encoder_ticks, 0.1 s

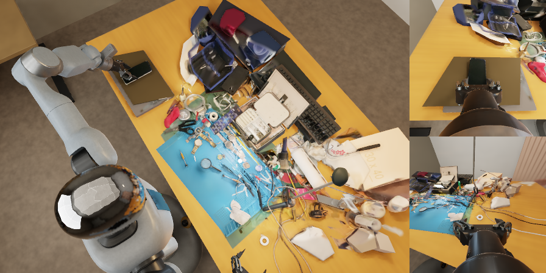R joints -116 71 69 135 26 -30 -30, 300 -331 113, 78 22 -58, 25 -97 -3, 103. L joints 43 16 45 -75 -95 3 29, 295 724 37, 50 0 -86, 1 -100 0, 72. Camera 154 -192 1352, 19 30 -94, 84 -53 0
723,2859,2831,3581,2346,1710,1708,103,2540,2226,2554,1192,970,2079,2381,72

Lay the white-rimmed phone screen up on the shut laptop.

723,2859,2831,3581,2346,1710,1708,103,2543,2212,2557,1209,972,2072,2384,88
